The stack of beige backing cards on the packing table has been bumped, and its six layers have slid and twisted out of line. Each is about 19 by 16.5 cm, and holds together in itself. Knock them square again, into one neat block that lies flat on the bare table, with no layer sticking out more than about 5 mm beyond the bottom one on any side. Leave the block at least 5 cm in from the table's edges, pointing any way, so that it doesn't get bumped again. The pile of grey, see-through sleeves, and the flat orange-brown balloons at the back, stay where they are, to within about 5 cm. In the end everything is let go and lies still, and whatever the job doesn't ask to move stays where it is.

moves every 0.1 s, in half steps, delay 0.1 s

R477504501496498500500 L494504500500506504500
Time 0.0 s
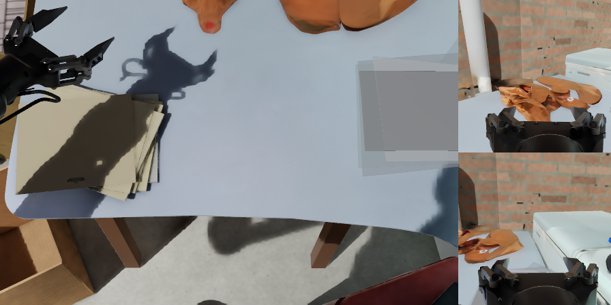C566 R601673334503522598600497498088e578686172 L448679387557520580582498442089e365688249

R454508503490494497500 L487508501498514511500
R431508505488490496500e542458498 L475512503498516516500e433410522
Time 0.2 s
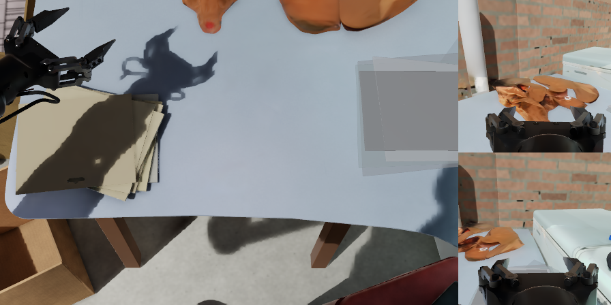C566 R598674334502524597600497498088e579686172 L448679386560522577579499439089e363685250

R427508505486490497500e552446501 L472514505497518519500e428394524
R426514503485490495500 L473520502497518520500
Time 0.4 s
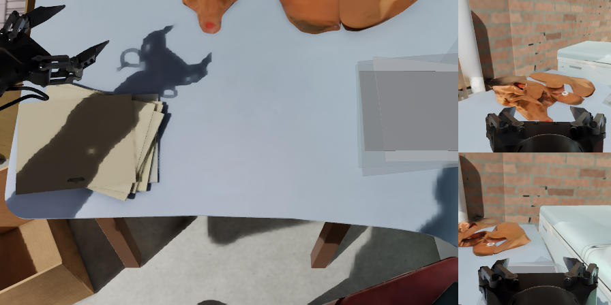C566 R592675334500529596600496501088e583682173 L446680386563525573575503434089e357677252

R425512506488490496500 L474518504497516519500
R423512506488490496500e549450522 L473518502497518519500e465418525
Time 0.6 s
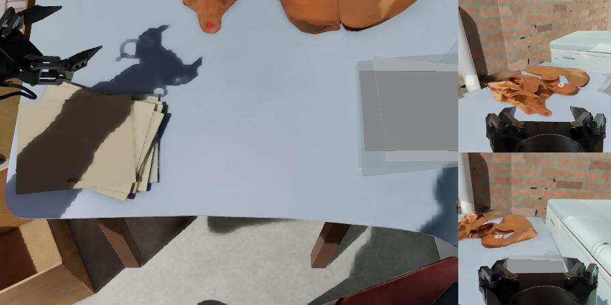C566 R585677335497534594600495505088e587679174 L444681386566530569570507429089e352669255

R427510505488490496500e564426522 L474514504498518518500e467414526
R430514502485490495500 L472520505497518519500
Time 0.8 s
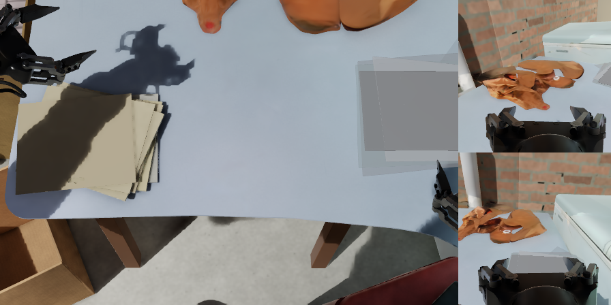C566 R577678335495538592600494508088e591674176 L443682386569535564565511424089e349661257

R426516503485490495500 L474522504497518519500
R427512505488490496500e552434551 L474520506498516518500
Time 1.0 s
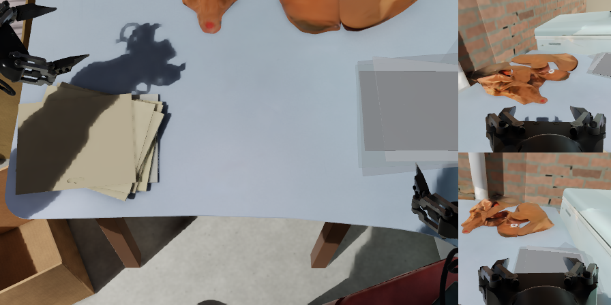C566 R570680336493543590599494511088e597668179 L441684386571540558558514420089e347654260

R429514504488490496500e550432558 L475522503496518517500
R429516504485490495500 L475522501496518517500e493430533
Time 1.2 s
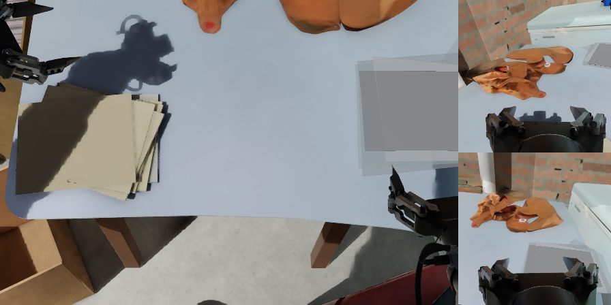C566 R563682336490547587599493514088e602662185 L439686386572544553552516416089e346649263

R431514504485490495500 L472518505498516518500
R431512504487492494500 L475522501497518519500
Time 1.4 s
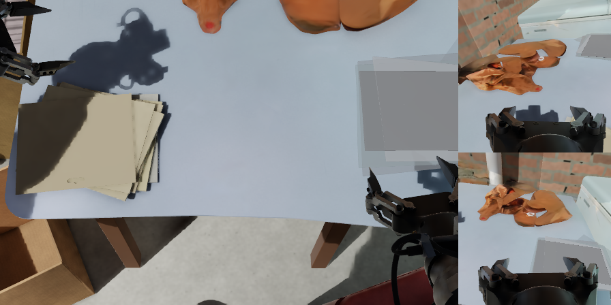C566 R556685337488553584598493518088e606657192 L437687387573549548545518413089e346642266

R431516504487492494500 L475524501497520519500
R427516505488490496500 L474522504497518519500
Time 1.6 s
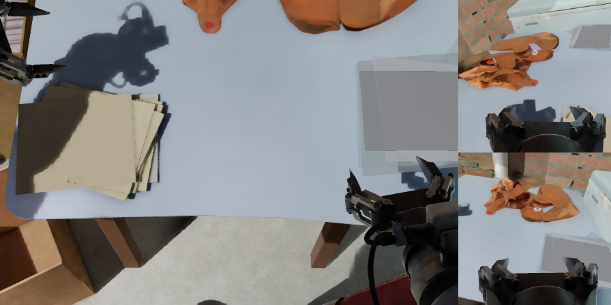C566 R549687337488557581598492520088e608653199 L436689386573554542538520410089e346634269

R431516505488490496500 L474522504497516519500
R431518505486490497500e506462592 L472526500495518519500
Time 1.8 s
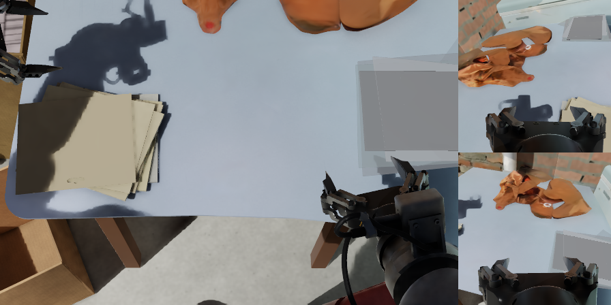C566 R542689337485561578597493524088e610650208 L434691387572558537530521407089e347625274

R434518507488490496500 L472530500495518519500
R436518508487492494500 L471530503497518519500
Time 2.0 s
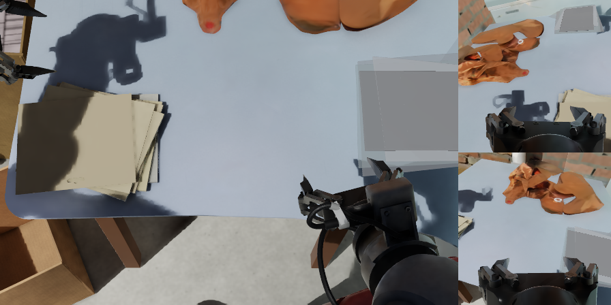C566 R534691338483565574596493528088e610647217 L432693386571563531523522405089e350616278

R431524504485492495500e486476596 L472528500497518519500
R434520507488492496500 L473524502497518519500
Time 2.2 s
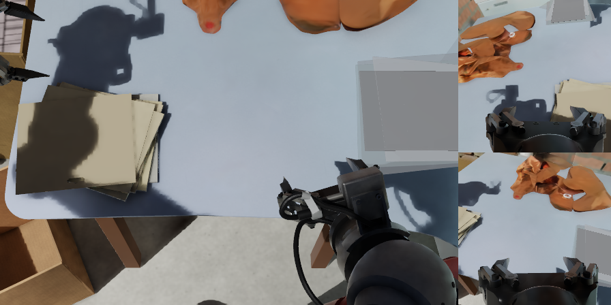C566 R527694338482569570595493531088e609645226 L430696386569568526515522404089e353610283

R436522506488492496500 L475524503498518518500
R434526507485492495500e472478588 L475526503498518518500
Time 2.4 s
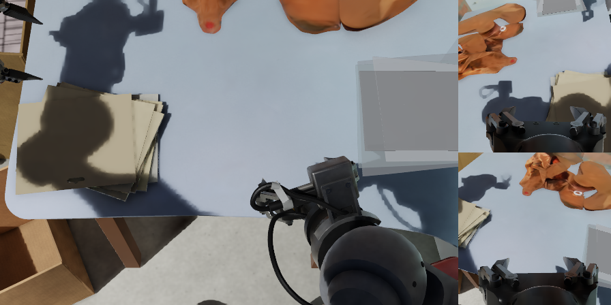C566 R520696338481572567594493534088e607644236 L428698386566572521507522403089e356606286

R434524507486492497500e468468588 L477526501496518517500
R439522509488492496500 L475526503497520519500
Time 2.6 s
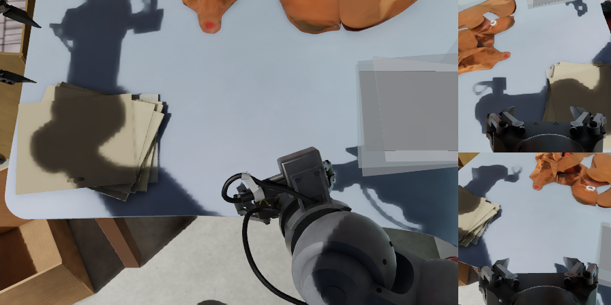C566 R513699338480576562593494537088e604642244 L426700386563576516499521402089e359604290

R438526507485492495500 L475526503497520519500
R436528506485492495500 L475526503497518519500
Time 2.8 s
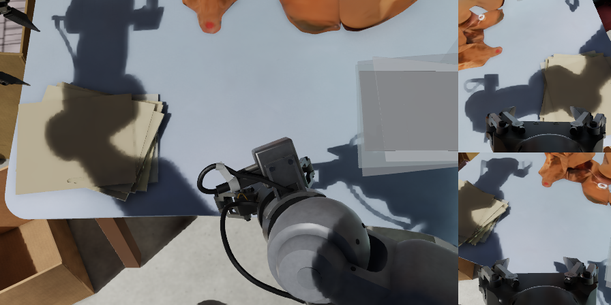C566 R506702339479579557591495540088e600640252 L424703386559580510491519402089e363601294

R436526508488492496500e452460575 L475526503498518518500
R436528508486492497500e449448574 L477526501498518516500
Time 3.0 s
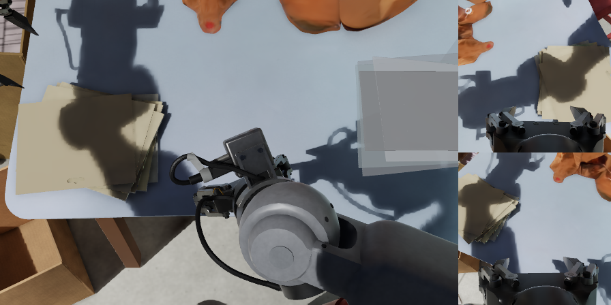C566 R499705339478582552590496543088e595639260 L422705386555583506483518403089e366600298

R440526511487492494500 L477528501496518517500
R439530509487494494500 L477528502497520519500
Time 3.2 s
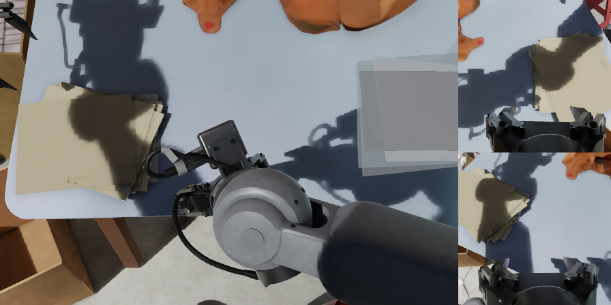C566 R492708339478585548589497546088e590635267 L420708386551586501476515404089e369599301

R436532506486494497500e436466562 L477528502498520518500
R436530508486494497500e433456559 L477528502498518518500
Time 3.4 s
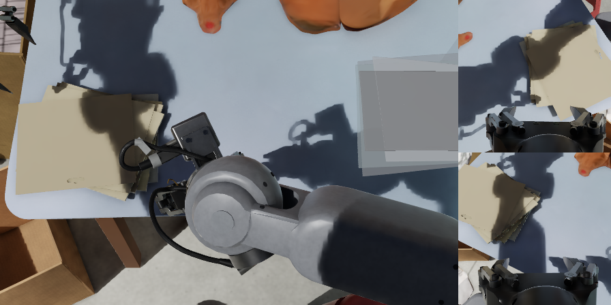C566 R485711339477588542587499549088e583633274 L418711386545589497468513406089e373599304

R442526512489494494500 L477528501498518516500
R447528508490494495500 L481526501497518514500
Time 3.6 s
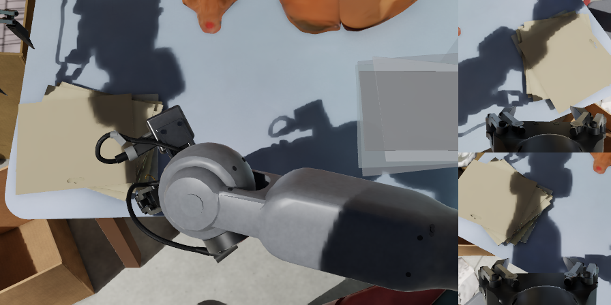C566 R478714340478590538586500551088e577629279 L416714386539592494461510408089e376599307

R455524507490494497500e445468534 L483522500496514512500
R465522505490496497500e451454528 L487518501498510511500
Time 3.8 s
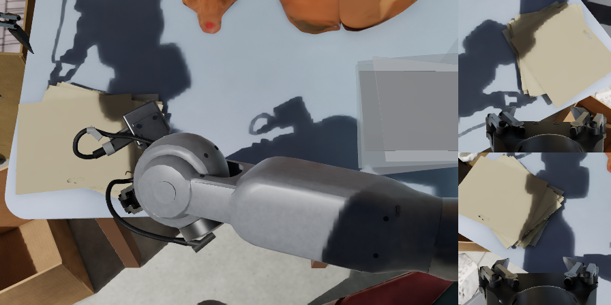C566 R472717340478592533585501553088e571628283 L414716385535593490456507411089e379599309

R478510511 L490512502499508509500
R483510507496498500500 L494510502500506506500
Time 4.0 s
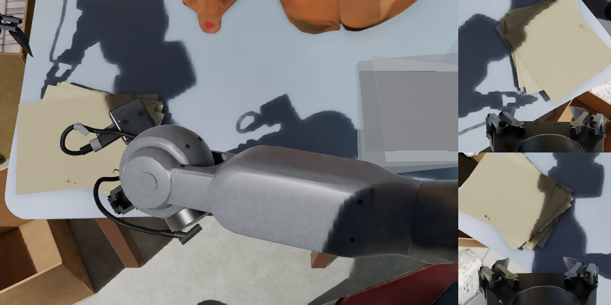C566 R469719340478593531584502555088e566624286 L413718385531594489452505412089e381599311

R484512502e470468512 L492510501500506504500
R484510502496500500500e466458513 L494510500500506504500
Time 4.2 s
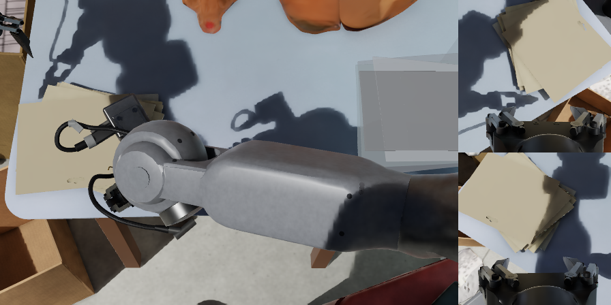C566 R467720340477593529583503555088e564623287 L413719385529595488450504413089e382599312

R489506504499498496500 L492508501500504504500
R489506504497498497500 L494506500500504504500
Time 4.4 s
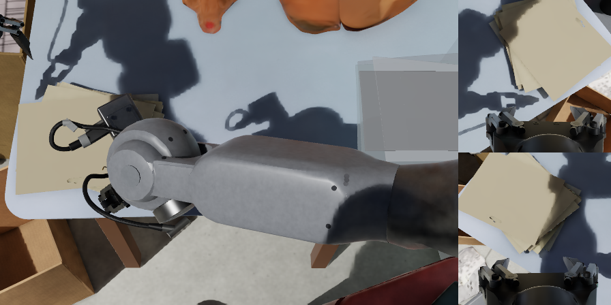C566 R465721340478593528583503555088e561619288 L412720385528595488449504414089e383600312

R488508503 L494506500
R488508503e475474508 L496508500499504503500
